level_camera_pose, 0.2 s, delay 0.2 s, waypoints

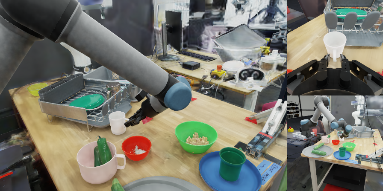R -82 458 720, -72 64 27, 35 0 94, 31. Camera 521, -2 42 90, 100 5 0
R480614430428564527535500594031

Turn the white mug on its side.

R480615430428564527536500593000
